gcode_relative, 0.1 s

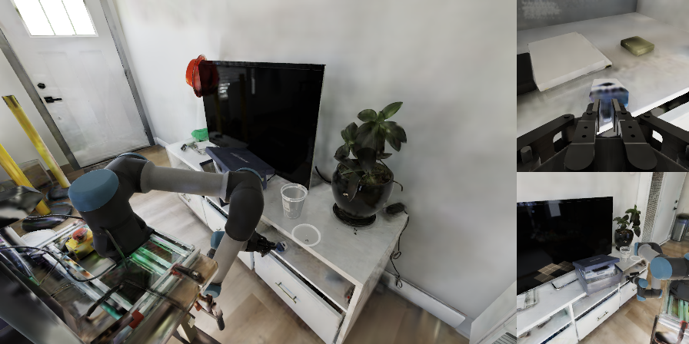R 337 421 355, 60 62 -50, 72 -70 -1, 13. Camera 641 -186 1200, -43 73 -52, 88 48 -5

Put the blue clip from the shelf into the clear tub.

G91 G1 X1.3 Y0.1 Z1.7 A-0.7 B0.3 C-0.2 S0.1
